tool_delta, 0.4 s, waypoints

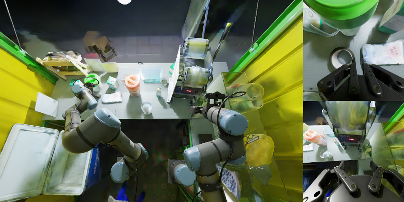R 280 681 240, 3 87 49, 100 -1 -5, 88. L -508 1052 464, -1 98 21, 100 -1 8, 18. Camera 1117, -1 92 38, 100 1 0

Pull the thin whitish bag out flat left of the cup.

L505527496501500500501
